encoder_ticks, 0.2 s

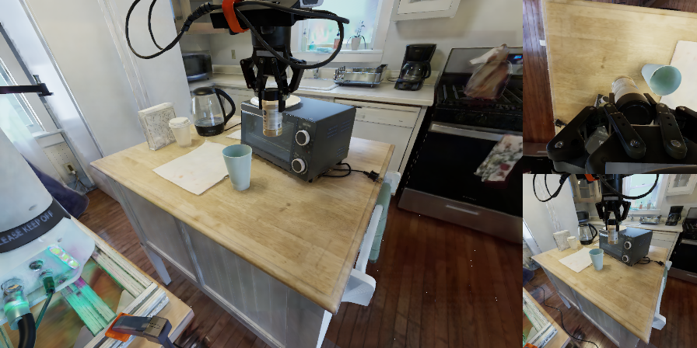R joints -7 -5 -29 -124 -1 120 -37, 419 -310 277, 3 2 -100, -4 100 2, 46. Camera 0 -550 403, 70 46 -54, 53 -85 -4
1964,1989,1713,636,2035,3414,1625,46

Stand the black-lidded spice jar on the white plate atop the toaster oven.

2000,2035,1753,766,2037,3314,1714,6
